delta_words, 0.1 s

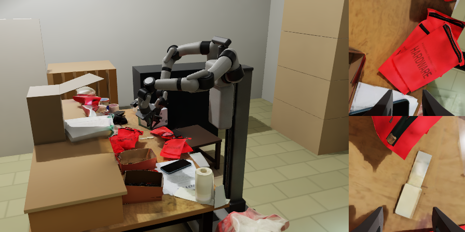R -161 792 1965, -38 91 -19, -53 -4 84, 41. L -138 639 1670, 19 85 48, 68 -47 57, 25. Camera 880, 0 34 94, 100 0 0

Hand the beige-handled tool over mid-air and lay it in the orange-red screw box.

R left 5 down 31 away 1 tipnear 2 cw 10 tipleft 1 close 6 L right 2 down 2 near 2 tipaway 0 open 1
